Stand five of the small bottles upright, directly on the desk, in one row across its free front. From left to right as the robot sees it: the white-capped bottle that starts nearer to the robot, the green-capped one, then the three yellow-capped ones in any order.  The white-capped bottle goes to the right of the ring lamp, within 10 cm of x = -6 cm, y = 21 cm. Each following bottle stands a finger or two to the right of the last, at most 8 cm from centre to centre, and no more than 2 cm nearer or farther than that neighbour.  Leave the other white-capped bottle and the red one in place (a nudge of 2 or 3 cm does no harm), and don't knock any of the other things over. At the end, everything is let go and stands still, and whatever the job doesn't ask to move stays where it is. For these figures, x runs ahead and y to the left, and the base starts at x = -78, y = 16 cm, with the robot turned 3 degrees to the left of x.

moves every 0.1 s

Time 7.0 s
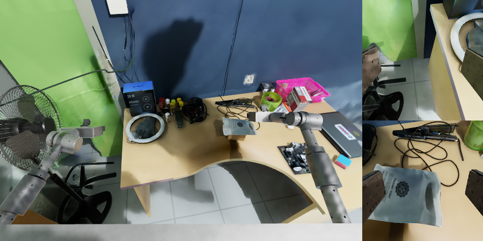C546 R602664414500568573600500500078e609625268 L390673400499568574600500501078e388627253 E500547

B504497494
R503500500 L496502498 B508495489
R503500500 L496502498 B513492485
L497501499 B515490483
L497501499 B516490482
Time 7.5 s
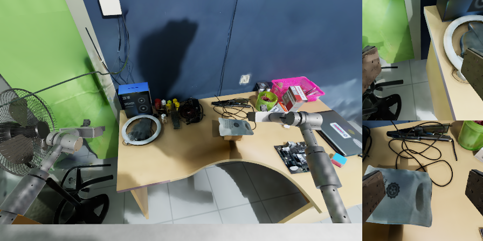C547 R600664413500568573600500500078e606625267 L389673400500568574600500501078e386627253 E500547

L498501499 B516490481
B515490481
B515490481
B515490481
B516490481
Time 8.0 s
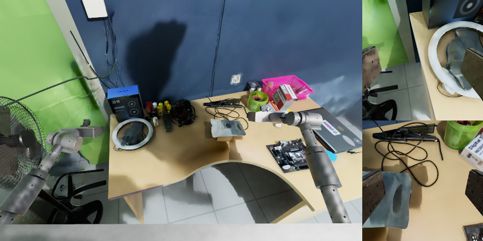C547 R597665413500568573600500500078e603626267 L385674400500568574600500501078e383628253 E500547

B516490481
B516490481
B516490481
B515490481
B515490481
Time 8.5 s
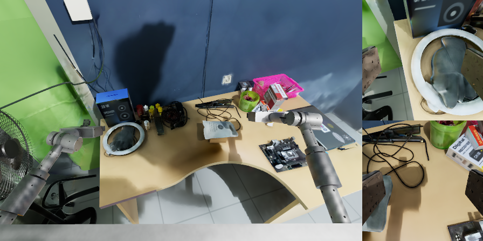C547 R599663413500568573600500500078e605625267 L387672400500568574600500501078e385626253 E500547

B515490481
B515490481
B516490481
B516490481
B516490481
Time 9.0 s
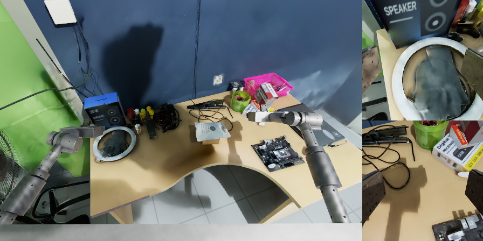C547 R599664412500568573600500500078e604626266 L387674400500568574600500500078e384628252 E500547

B516490481
B515490481
B515490481
B515490481
B515490481
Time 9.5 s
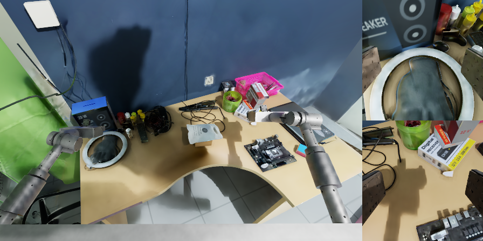C547 R600664416500568573600500500078e605625270 L388673403500568574600500500078e385627256 E500547

B516490481
B516490481
B516490481
B516490481
B515490481
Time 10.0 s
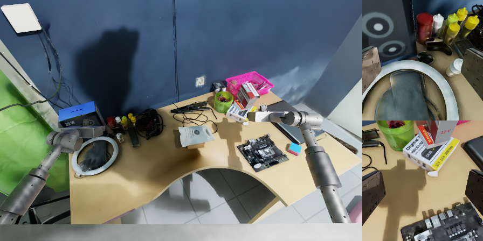C547 R601666411500568573600500500078e606628265 L389675398500568574600500500078e386629251 E500547

B515490481
B515490481
B516490481
B516490481
B516490481
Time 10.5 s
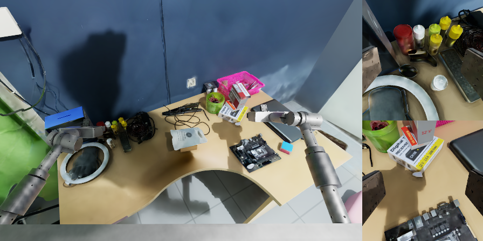C546 R603660417500568573600500501078e610622271 L391670402499568574600500501078e389623255 E500547

B516490481
B515490481
B515490481
B515491481
B516491481
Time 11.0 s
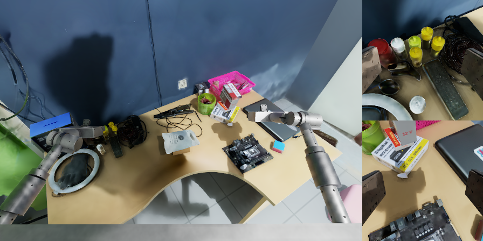C547 R600663414500568573600500500078e606625268 L388672401500568574600500501078e385626254 E500547

B516491480
B516490481
B516490481
B515490481
B515490481
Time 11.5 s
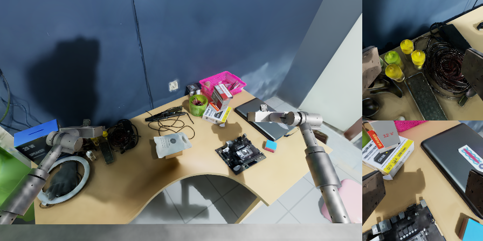C547 R598667409500568573600500500078e604628263 L386676395499568574600500501078e384630247 E500547

B515490481
B516490481
B516490481
B516490481
B516491481
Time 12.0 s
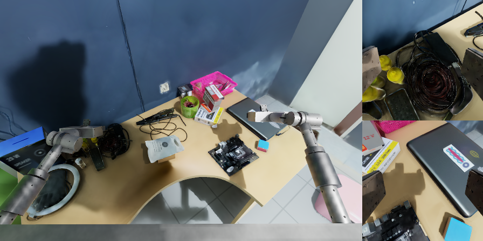C546 R601664415500568573600500500078e607626269 L390673402500568574600500501078e386627255 E500547

B515491481
B515491481
B515490481
B516490481
B516490481
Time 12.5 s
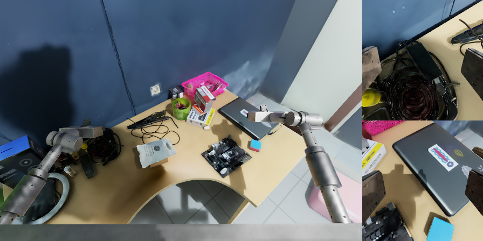C546 R600660413500568573600500500078e605621267 L388669401500568574600500501078e385623253 E500547

B516490481
B516490481
B515491481
B515491481
B511493486
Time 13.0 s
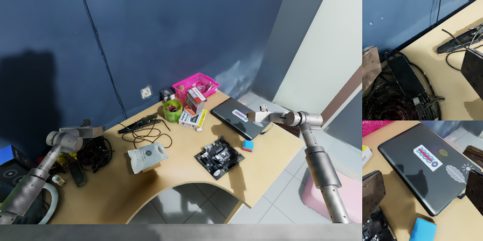C547 R599664412499568573600500501078e605626266 L387674397499568574600500502078e385627250 E500547

B507496491
hold
hold
hold
hold
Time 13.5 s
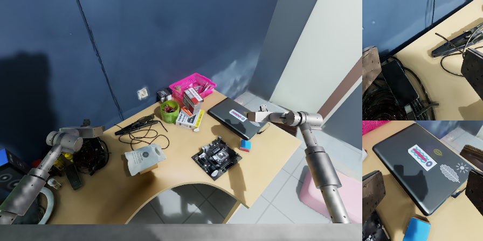C547 R598664412499568573600500501078e605626266 L386674396499568574600500502078e385627247 E500547

hold
L489506487497498499500e499500491
L462521452491493498500e496499469
L435534411484488497500e495496444
L422536381480486497500e496490430
L426526373480486497500e498484428
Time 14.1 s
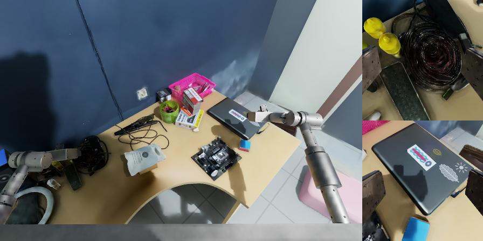C547 R597664412499568573600500501078e605626266 L358686356491584554598498520078e383625228 E500547

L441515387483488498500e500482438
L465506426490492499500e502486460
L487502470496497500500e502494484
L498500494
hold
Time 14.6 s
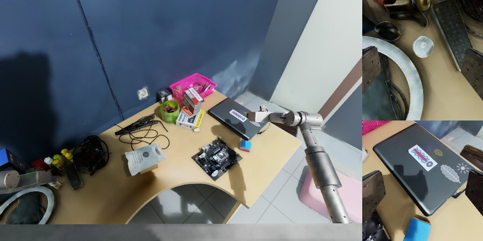C546 R597661416500568573600500500078e603623271 L344686337488590542596500528078e381617218 E500547

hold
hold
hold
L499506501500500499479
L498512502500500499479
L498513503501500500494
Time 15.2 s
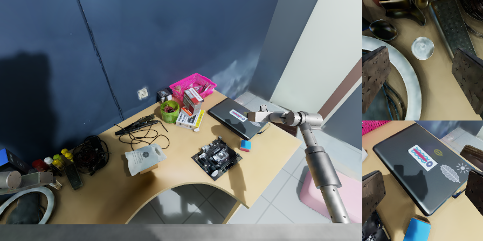C546 R597661416500568573600500500078e603623271 L344689338489590542596499528059e380617219 E500547

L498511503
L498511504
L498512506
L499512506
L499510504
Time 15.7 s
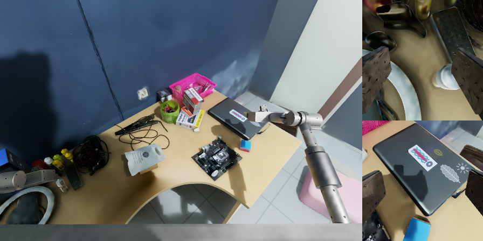C546 R597661416500568573600500500078e603623271 L342693342488589545596499528058e380618222 E500547

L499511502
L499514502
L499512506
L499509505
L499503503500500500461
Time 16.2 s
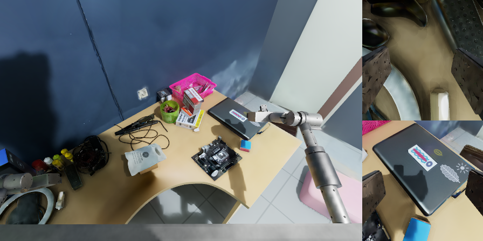C546 R597661416500568573600500500078e603623271 L343700342489590543596499528058e380619224 E500547

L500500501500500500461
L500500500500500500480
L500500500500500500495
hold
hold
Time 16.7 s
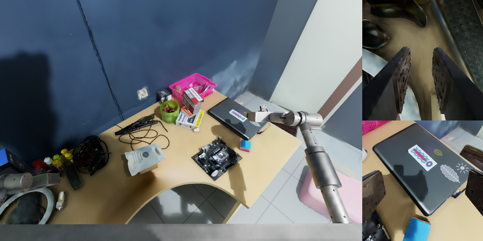C546 R597661416500568573600500500078e603623271 L343700343489590543596499527019e379619224 E500547

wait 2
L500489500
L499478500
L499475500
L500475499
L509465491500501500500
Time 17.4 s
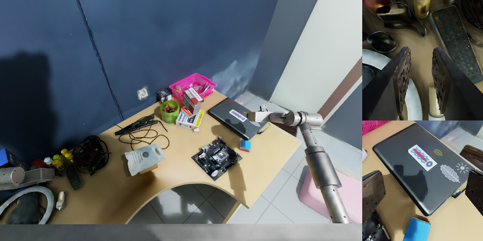C546 R597661416500568573600500500078e603623271 L343687342489590543596499527019e379618223 E500547

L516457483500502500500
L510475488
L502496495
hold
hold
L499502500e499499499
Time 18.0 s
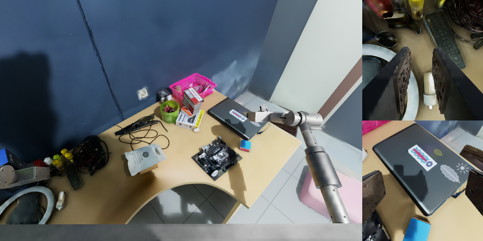C546 R597661416500568573600500500078e603623271 L346679339489590543597499526019e379616218 E500547

L495506497501498503500e497496492
L491511493503495505500e496491483
L490516489504495506500e495487477
L493518485505496507500e495483473
L501519482507498506500e496480469
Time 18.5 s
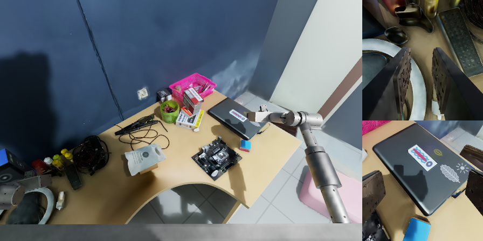C546 R597661416500568573600500500078e603623271 L343684335478585548594505534019e378612210 E500547

L510520479507500504500e496478469
L517520477506502501500e496477471
L524519476506504499500e498478473
L527517476505504498500e499480477
L524513479503504497500e499484483
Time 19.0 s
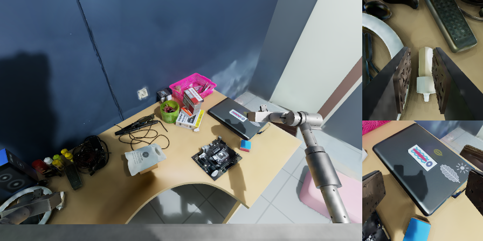C546 R597661416500568573600500500078e603623271 L353694325479578559595501531019e376601195 E500547

L515508487501502498500e500491490
L506503495e500497497
hold
hold
hold
hold
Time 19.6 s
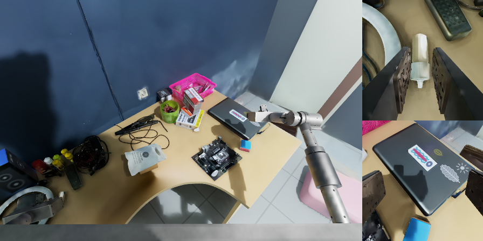C546 R597661416500568573600500500078e603623271 L357697321482578560596500530019e376598193 E500547

L500502501500500500525
L501505501500501500525
L501505501500501500507
L501504502
L501504502
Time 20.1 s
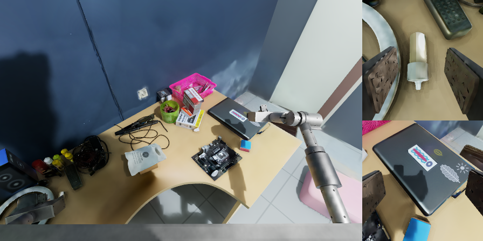C546 R597661416500568573600500500078e603623271 L357699322482578560596500528044e376599194 E500547

L501504501
L501504501
L501504501
L500504500
L500504500
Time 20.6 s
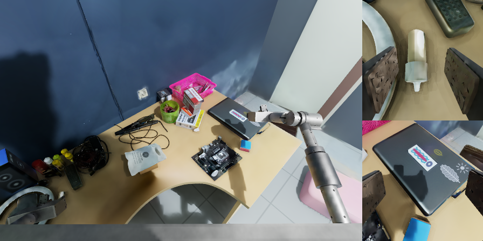C546 R597661416500568573600500500078e603623271 L358701322482578560596500528044e377600194 E500547

L500504500
L500504500
L500505500
L500504500
hold
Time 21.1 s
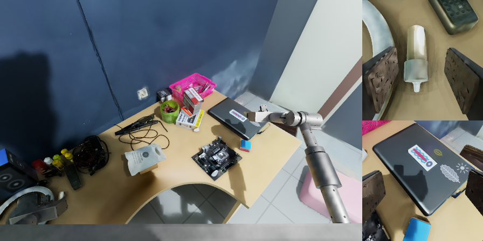C546 R597661416500568573600500500078e603623271 L358703322482578560596500528044e378601195 E500547

hold
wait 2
L500502501
L501504501
L501504501
L501503501
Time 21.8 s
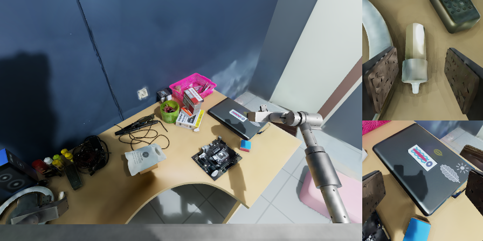C546 R597661416500568573600500500078e603623271 L358704322482578560596500528044e378602196 E500547

L500503500
L500504500
L500504500
L500504500
L500504500
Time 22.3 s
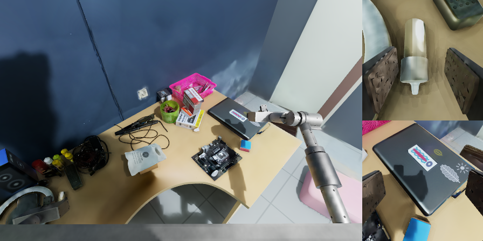C546 R597661416500568573600500500078e603623271 L358706322482578560596500528044e379603197 E500547

L500504500
L500504500
L500504500
L500504500
L500504500
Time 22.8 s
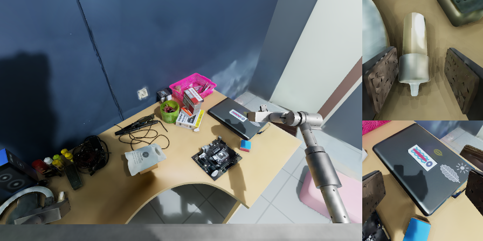C546 R597661416500568573600500500078e603623271 L358708322482578560596500528044e380604197 E500547

L500504500
L500503500
L500501500500500500475
L500500500500500500475
L500500500500500500489
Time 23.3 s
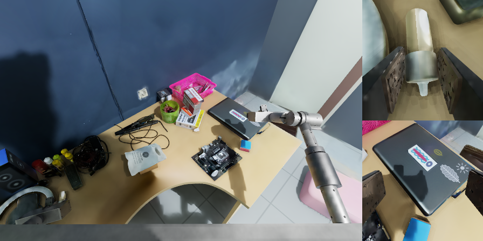C546 R597661416500568573600500500078e603623271 L358709322482578561596500528029e379604198 E500547

L500500500500500500490
L500500500500500500490
L500500500500500500490
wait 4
L500492500
L500484500
L500487499493503500490
L501492498485505500490
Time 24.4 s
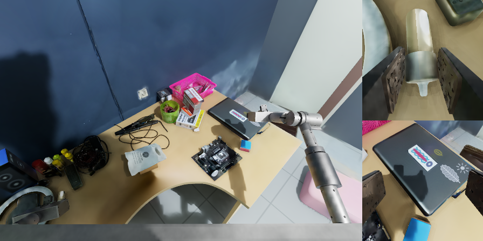C546 R597661416500568573600500500078e603623271 L358705321484582554596501527029e371601199 E500547

L501492499483507501490
L501491500484507501490
L501492499484507501490
L503493499483507501490
L503493499483507501490
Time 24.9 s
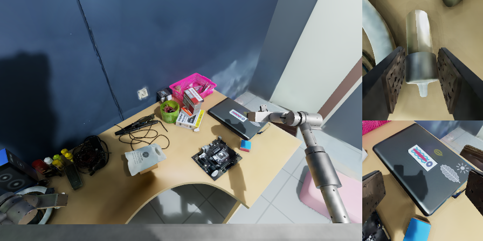C546 R597661416500568573600500500078e603623271 L360702319488596527599509512029e349600215 E500547

L504493500484507501490
L504494500484507501490
L505495500484507501490
L506495500484506501490
L506495500484506500490
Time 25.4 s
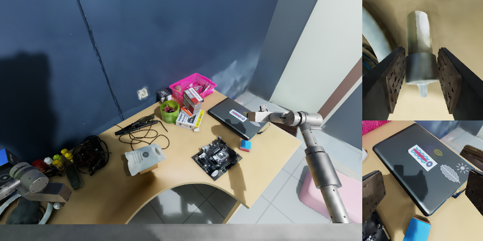C546 R597661417500568573600500500078e603623271 L363699318489599497599511496029e342603236 E500547

L505495501485506500490
L504496501487505501490
L504497501490505500490
L504497500490505500490
L504498499488505501490
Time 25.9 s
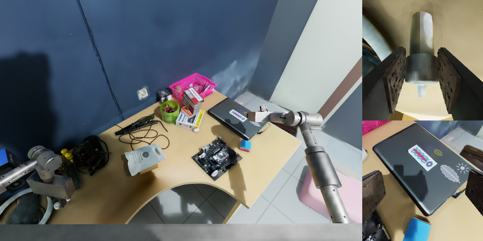C546 R597661417500568573600500500078e603623271 L364698317486596475598510484027e343606253 E500547

L504498500489504500490
L504498500489504500490
L504498499487505501490
L504498500490504501490
L504498501489505500490
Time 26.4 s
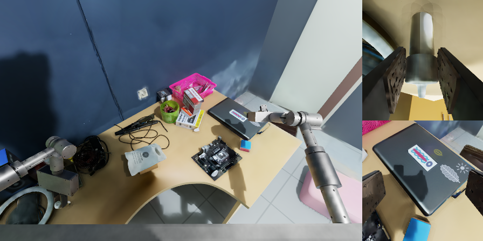C546 R597661417500568573600500500078e603623271 L366697316482588456596506474027e347608268 E500547

L503498499485506500490
L504498500484506501490
L504498500483507501490
L503498501483507500490
L502498501484506500490
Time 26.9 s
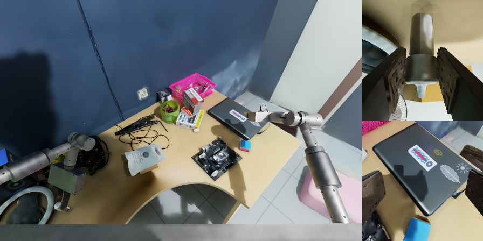C546 R597661417500568573600500500078e603623271 L367696314474570433592497461027e358608285 E500547

L502498502491503501490
L502499503
hold
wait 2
L500502500501500500490
L500503502502500501490
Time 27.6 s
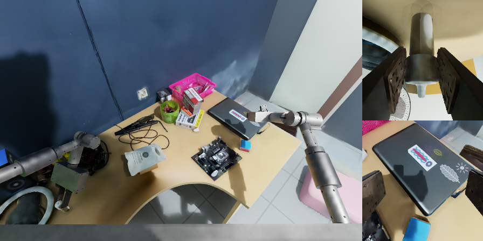C546 R597661417500568573600500500078e603623271 L367696315473566430592496460027e362608290 E500547

L500503502502500502490
L500504502502500502490
L500504503502501502490
L500502502
L500503500
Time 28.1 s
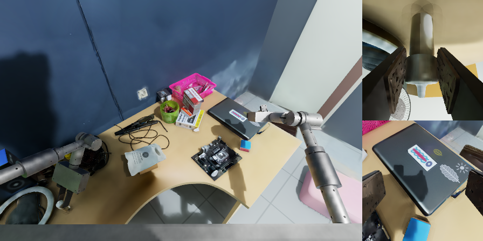C546 R597661417500568573600500500078e603623271 L367698316470568433591500459027e362609290 E500547

L500504500
L501504500
L500504500
L500504500
L500504500
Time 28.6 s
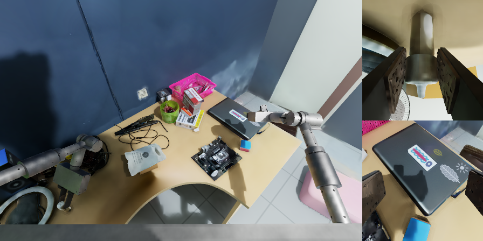C546 R597661417500568573600500500078e603623271 L367700316470567432591500460027e363609290 E500547

L501504501
L500504501
L500504501
L500500500
L500500500
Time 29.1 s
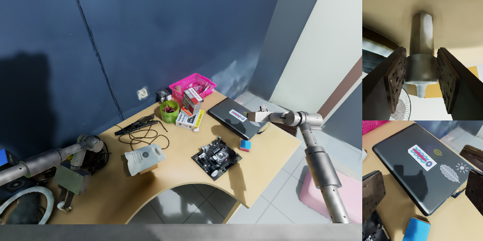C546 R597661417500568573600500500078e603623271 L367701316470567432591500459027e364609291 E500547

L500501500
L500499501
L500499500
hold
hold
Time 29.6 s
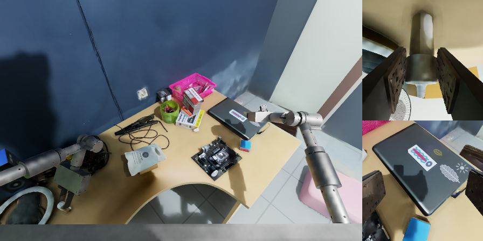C546 R597661417500568573600500500078e603623271 L367700316470567433591500459027e363609290 E500547

hold
hold
L501499500499500500527
L501499500499500500527
L500498501500500500512
L500497500
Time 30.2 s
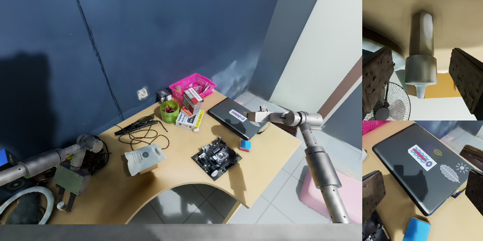C546 R597661417500568573600500500078e603623271 L367700315470567432591500459053e363609290 E500547

L500489500
L500481500
L499476500503497500500
L500473499507495500500
L493465509511493501500
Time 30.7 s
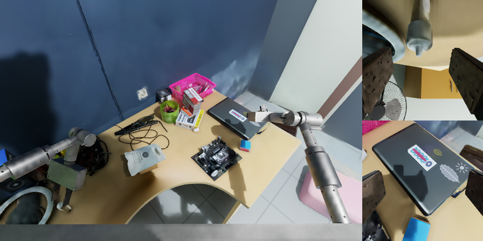C546 R597661417500568573600500500078e603623271 L367688317474573437593503464053e356608285 E500547

L486458519514490501500
L489475512508494500500
L497494502
hold
hold
